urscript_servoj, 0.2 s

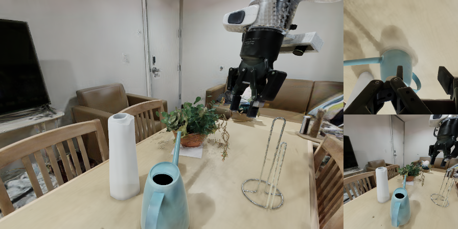R joints -11 4 22 -122 11 128 -69, 550 139 328, 3 17 -98, -95 32 3, 50. Camera 353 495 458, 75 -56 -35, -60 -80 0
servoj([-0.1926, 0.0637, 0.3837, -2.1220, 0.1885, 2.2326, -1.2088])
rq_move(102)

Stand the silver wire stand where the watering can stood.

servoj([-0.2305, -0.0507, 0.3409, -2.2399, 0.2174, 2.2724, -1.1515])
